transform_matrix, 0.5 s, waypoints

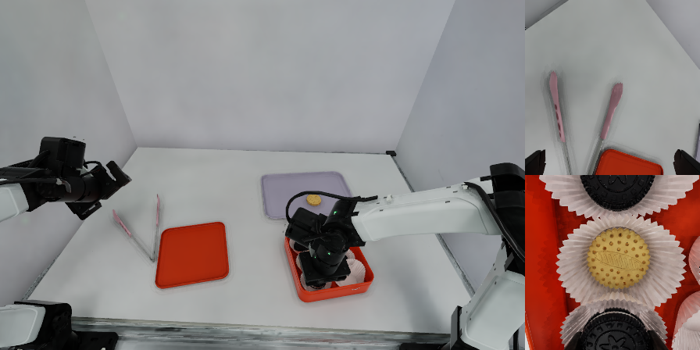R 166 -141 46, 13 2 -99, 19 -98 0, 46. L 314 389 182, 69 0 -72, 49 -73 47, 96. Camera -167 -9 655, 76 1 -64, 3 -100 1
right matrix: 0.972 0.193 0.130 0.166 0.192 -0.981 0.023 -0.141 0.133 0.002 -0.991 0.046; gripper: 0.046
left matrix: 0.528 0.489 0.694 0.314 0.681 -0.732 -0.002 0.389 0.507 0.474 -0.720 0.182; gripper: 0.096

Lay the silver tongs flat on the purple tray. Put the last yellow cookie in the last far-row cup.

right matrix: 0.972 0.193 0.131 0.166 0.193 -0.981 0.016 -0.141 0.132 0.010 -0.991 0.060; gripper: 0.061
left matrix: 0.529 0.495 0.689 0.310 0.664 -0.747 0.027 0.385 0.528 0.443 -0.724 0.174; gripper: 0.088
